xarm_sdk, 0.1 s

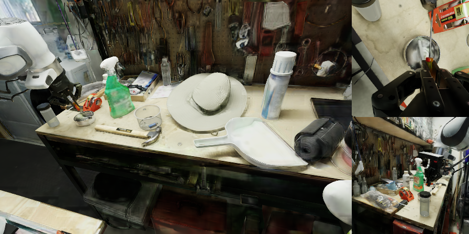R 452 -16 106, 28 12 -95, 84 -50 19, 11. Camera -21 -633 450, 77 27 -57, 28 -96 -8
arm.set_servo_cartesian([452.3, -16.3, 105.6, 168.8, -13.9, 61.9])
arm.set_gripper_position(110)

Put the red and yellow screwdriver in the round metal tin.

arm.set_servo_cartesian([454.5, -14.4, 99.4, 169.0, -16.2, 62.3])
arm.set_gripper_position(0)
